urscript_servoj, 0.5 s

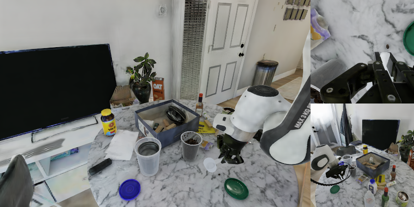R joints 51 16 -31 -160 10 184 -49, 401 81 90, 20 -8 -98, -85 49 -21, 15. Camera 264 587 589, 65 -61 -46, -69 -72 -3
servoj([0.8842, 0.2842, -0.5457, -2.7860, 0.1754, 3.2181, -0.8621])
rq_move(211)

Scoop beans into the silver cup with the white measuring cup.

servoj([1.9951, 0.4773, -1.4689, -2.7368, 0.2730, 2.8916, -0.7637])
rq_move(254)
